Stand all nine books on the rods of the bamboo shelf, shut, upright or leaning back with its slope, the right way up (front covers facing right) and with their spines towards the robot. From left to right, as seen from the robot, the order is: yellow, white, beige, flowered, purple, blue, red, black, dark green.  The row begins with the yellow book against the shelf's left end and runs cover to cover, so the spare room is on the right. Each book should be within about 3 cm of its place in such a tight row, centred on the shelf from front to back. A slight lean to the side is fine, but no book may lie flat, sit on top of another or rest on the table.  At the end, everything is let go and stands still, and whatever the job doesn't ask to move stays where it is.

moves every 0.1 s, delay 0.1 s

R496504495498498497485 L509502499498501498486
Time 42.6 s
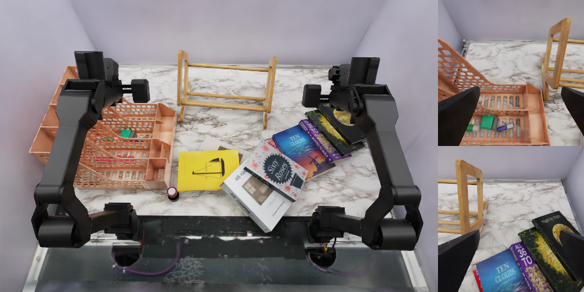C560 R583643376502565576600496501087 L428638379504562578600498497086

R491507489496496495486 L517503499496501497486
R484513478492492490484 L535507497491502494482
R478518470489488487490 L547510495488502492490
R474524461487484483495 L557514493485502490479
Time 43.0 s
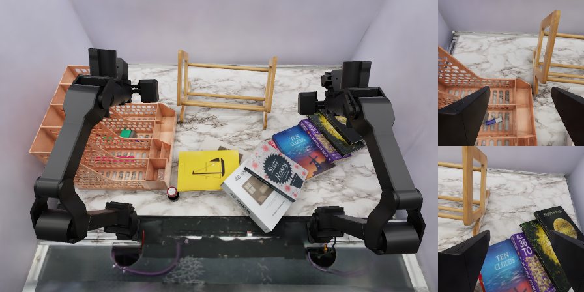C560 R579647370502571571599487509058 L437641379509568572600492495057

R472526456485482481507 L561517492484502490493
R472527453485480480500 L564519491484502490478
R474528452485479480500 L564520490484501490492
R476529451485478481500 L563521490484500490478
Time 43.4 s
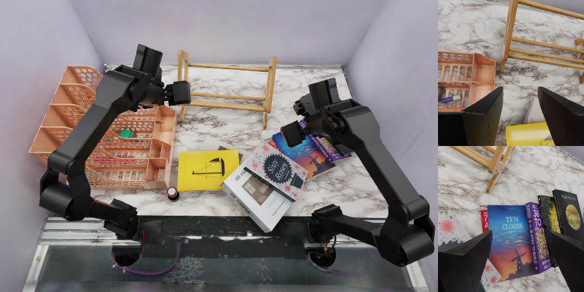C560 R569655355505582558589470535060 L459648375519579557598479495036

R477528451485478481500 L562522489484500490493
R478529450485478481500 L562522488484500490479
R480529450486477481500 L562522488485499490493
R485522460489481485500 L562523487485499491500
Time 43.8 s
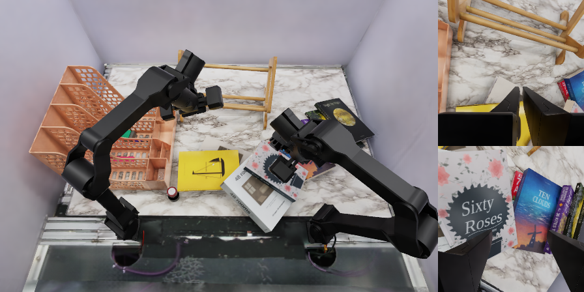C560 R560667332513591540559460570060 L487659370531588537594465503002

R490516470492485489500 L562523487485499491500
R496508485496493495500 L562522486485498491500
R498503495499498498500 L562523485485498492500
L561523485486498491500
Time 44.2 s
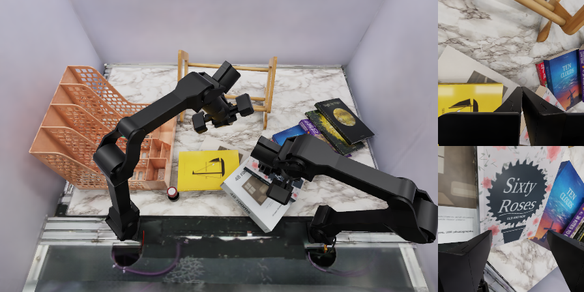C560 R557672323519592534541461583059 L512669364541589519589456514000

L561523485486498491500
L552520486488498492500
L542516488490499494500
L522508493495500497500
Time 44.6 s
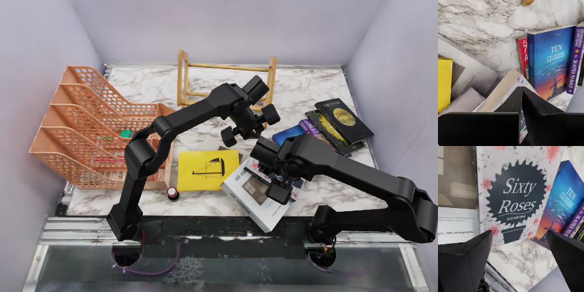C560 R557672323519592534541461583059 L532678357549587505584451524000

L507502498
hold
hold
hold
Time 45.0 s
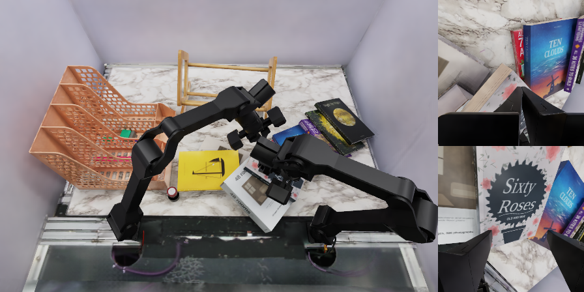C560 R557672323519592534541461583059 L537680356551586502583451527000

hold
L501507501
L501516502
L500516502
L499512501
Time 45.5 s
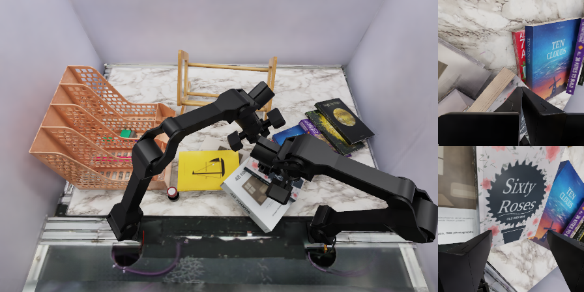C560 R557672323519592534541461583059 L538683356551586502583450526000

L499508501
L499507501
L499507501
L499508501
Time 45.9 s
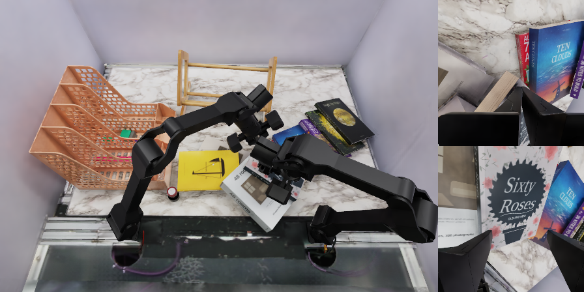C560 R557672323519592534541461583059 L537687357551586502582450527000

L499508501
L499508501
L499508500
L499508500
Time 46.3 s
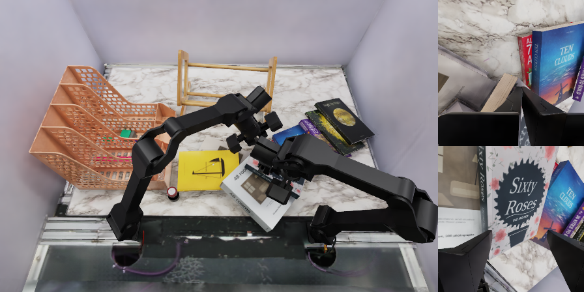C560 R557672323519592534541461583059 L537689358552586502582450526000

L498508500
L498508499
L498509499
L498509500
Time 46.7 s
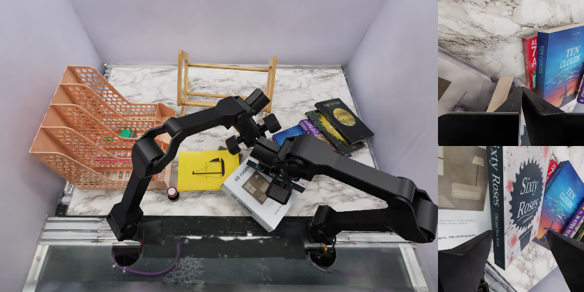C560 R557672323519592534541461583059 L537692358551586502582450527000

L498508499
L498508499
L498506499
hold
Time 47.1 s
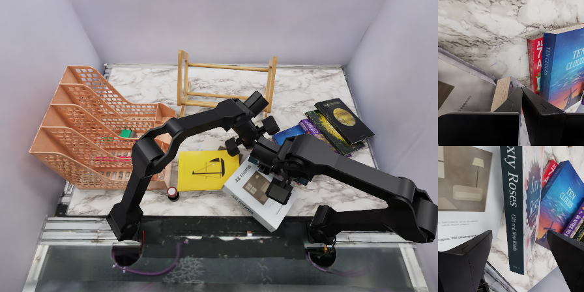C560 R557672323519592534541461583059 L536695357551586502582450527000

hold
hold
hold
hold
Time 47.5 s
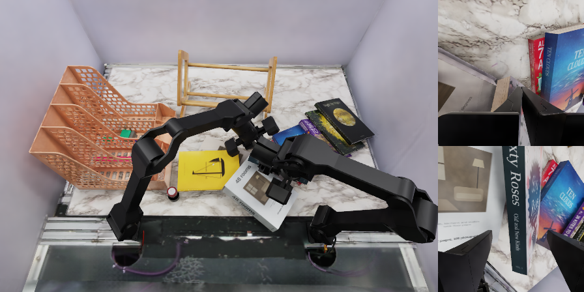C560 R557672323519592534541461583059 L536695357551586502583450527000

hold
hold
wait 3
R502505506499498495491
R505510511499496490491
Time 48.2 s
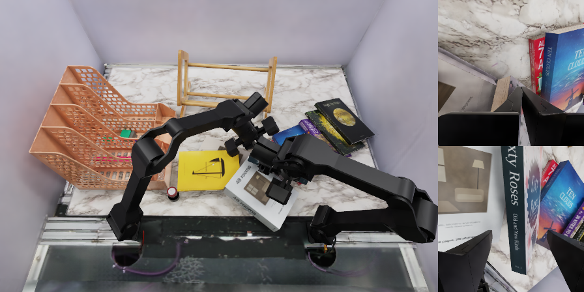C560 R557673323520592534541461583055 L536695357551586502583450527000

R506515511500497493500
R505518509
R504519508
R504519507
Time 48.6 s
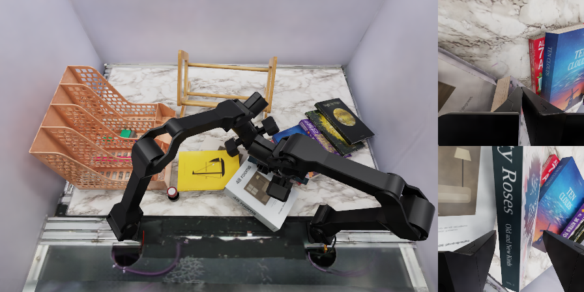C560 R559678327525591534535459584050 L536695357551586502583450527000

R502516503500499500486
R500512499500499499486
R500503500500500500488 L497494501
R502498502499500500493 L493489502
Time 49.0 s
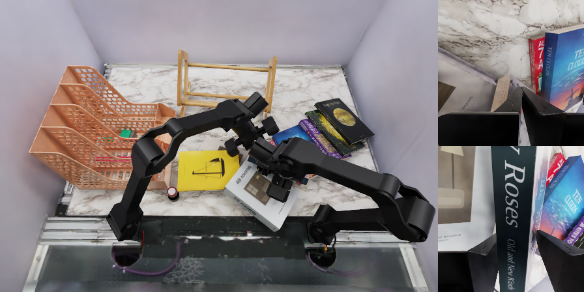C560 R560684328525590535534458584035 L536695357551586502583450526000

R502494505500500500490 L485481501
R503493506500500500493 L480474500
R503492508500500500491 L474472495
R505491510500500500494 L470474489
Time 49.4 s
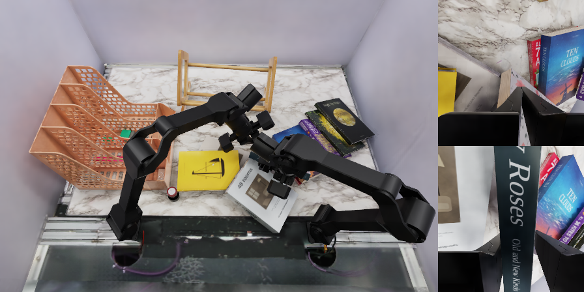C560 R561682330526590535535457583026 L531688358551586502583450527000

R505491511499499500492 L468475485
R506490513500500500493 L468475484
R503494508500500500478 L481485491
R501498503500500500480 L494496497
